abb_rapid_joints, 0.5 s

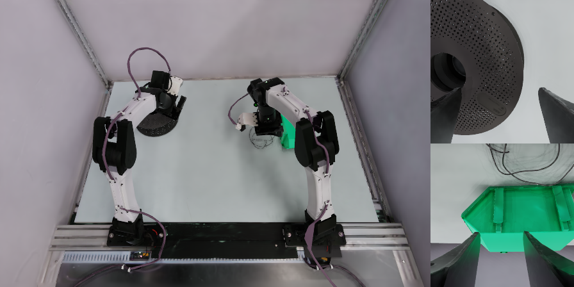R joints 22 122 104 -75 8 -71, 381 -211 104, 0 -16 -99, 100 6 -1, 49. L joints -11 117 92 -31 -4 15, 487 233 97, 55 -5 -84, -37 -91 -19, 87. Camera -183 -6 965, 51 4 -86, 0 -100 -4
T_ROB_R: MoveAbsJ [22.3,122.3,104.1,-75.2,8.3,-70.7], vmax, fine, tool0;
T_ROB_R: g_MoveTo 49.4;
T_ROB_L: MoveAbsJ [-11.1,117.3,91.6,-31.2,-4.1,15.4], vmax, fine, tool0;
T_ROB_L: g_MoveTo 86.9;

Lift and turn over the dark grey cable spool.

T_ROB_R: g_MoveTo 50.1;
T_ROB_L: MoveAbsJ [-8.0,122.3,92.5,-28.4,0.5,17.3], vmax, fine, tool0;
T_ROB_L: g_MoveTo 87.6;
